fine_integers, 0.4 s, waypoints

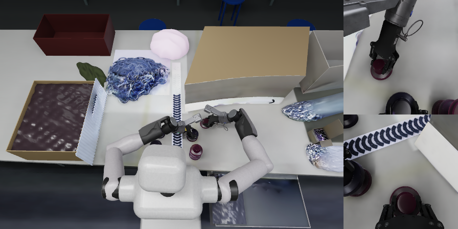R 503 -238 38, 23 55 -80, 92 -39 0, 42. L 403 -142 82, 18 -58 -80, -95 -30 0, 49. Camera -112 -23 1326, 46 2 -89, 2 -100 -1
50304,-23786,3826,-22444,-14808,-7455,4166,40326,-14233,8178,21473,-15784,7175,4862

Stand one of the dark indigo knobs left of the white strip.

50155,-24033,5625,-22453,-14794,-7465,7040,41127,-12886,9258,21582,-15770,7196,2645
